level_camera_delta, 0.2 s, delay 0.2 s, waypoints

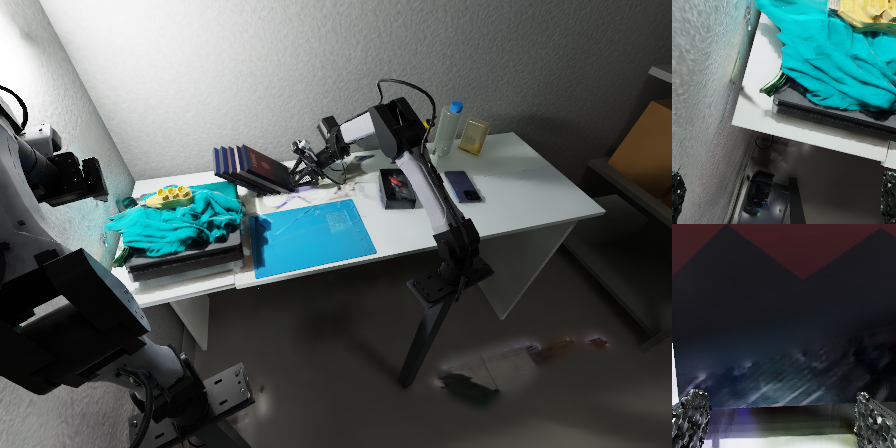R -133 650 840, -84 48 -25, -25 7 97, 69. L -434 355 392, -23 88 42, 88 1 48, 94. Camera 669, 0 72 70, 100 0 0

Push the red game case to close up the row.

R488504504506500500501 L500500500
